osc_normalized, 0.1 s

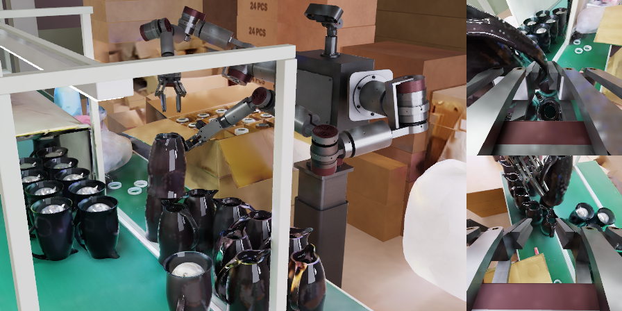R 454 -274 429, 27 58 -77, 94 -32 10, 41. L 517 -94 328, 46 -65 -61, -86 -50 -12, 11. Camera 1329 1414 936, -53 -78 -34, -83 56 0

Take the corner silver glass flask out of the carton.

[-0.100, -0.125, -0.034, -0.021, 0.016, 0.116, 0.00, 0.000, 0.000, 0.000, 0.000, 0.000, 0.000, 1.00]
